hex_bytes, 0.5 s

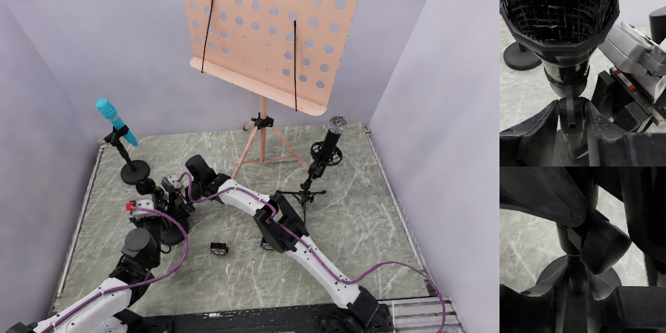R -282 848 387, -79 13 -60, -60 4 80, 16. L -290 751 389, -15 8 99, 99 -2 15, 26. Camera 924, -2 82 57, 100 2 0

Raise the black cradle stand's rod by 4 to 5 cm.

7F08057EE7F77FA809FFF9758258237F494C732FFF
